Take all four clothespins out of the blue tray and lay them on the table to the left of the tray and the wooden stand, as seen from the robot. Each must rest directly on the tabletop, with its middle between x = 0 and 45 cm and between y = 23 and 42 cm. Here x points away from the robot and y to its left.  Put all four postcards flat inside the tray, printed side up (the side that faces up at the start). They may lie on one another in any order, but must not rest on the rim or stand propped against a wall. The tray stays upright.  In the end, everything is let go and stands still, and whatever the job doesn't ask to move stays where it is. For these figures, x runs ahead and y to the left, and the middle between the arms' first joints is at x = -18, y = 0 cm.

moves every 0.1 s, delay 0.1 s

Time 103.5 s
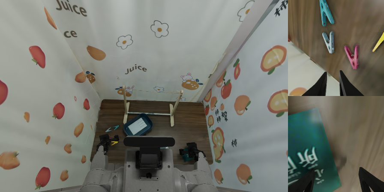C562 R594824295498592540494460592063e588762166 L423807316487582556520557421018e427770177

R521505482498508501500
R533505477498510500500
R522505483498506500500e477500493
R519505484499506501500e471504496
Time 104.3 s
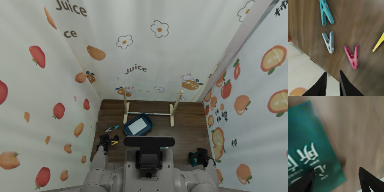C562 R611824285505592540511460591063e575761161 L423807316487582556520557421018e427770177

R511497488499505502500
R499488498
R495487487502493500500e486491489
R494489474506486500500e480479477
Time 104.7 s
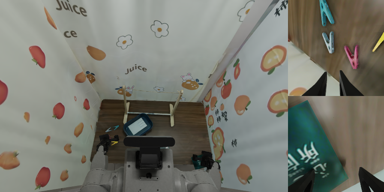C562 R618822279506592538516461591063e567761160 L423807316487582556520557421018e427770177

R492497462505485501500
R493503461502488501500
R496500472502489500500e482485486
R499499485500494499500e478500500
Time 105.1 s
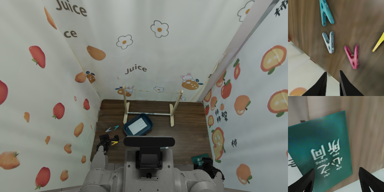C562 R615819268498589546498454589063e562753152 L423807316487582556520557421018e427770177

R496500491502497500500
R493500494503495501500
R499499490502494500500
R501500486499495499500e498492494
